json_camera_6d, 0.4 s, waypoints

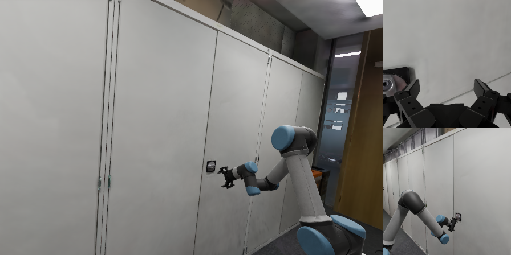R 208 375 1325, -56 46 69, 27 89 -38, 84. Camera 638, 10 -99 -9
{"arm": {"position": [0.208, 0.375, 1.325], "rotation": [0.783, 0.024, 0.622, 0.272, 0.886, -0.375], "gripper": 0.084}}

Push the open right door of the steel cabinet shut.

{"arm": {"position": [0.220, 0.364, 1.312], "rotation": [0.783, 0.022, 0.622, 0.271, 0.888, -0.372], "gripper": 0.085}}
